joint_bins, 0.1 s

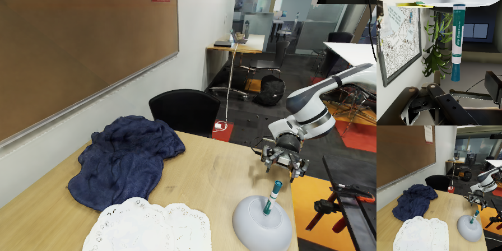R joints -105 76 46 -122 11 110 -139, 374 -80 158, 25 97 2, -97 25 0, 60. Camera 513 346 566, 26 -79 -56, -95 -32 1

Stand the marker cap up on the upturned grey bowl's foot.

done
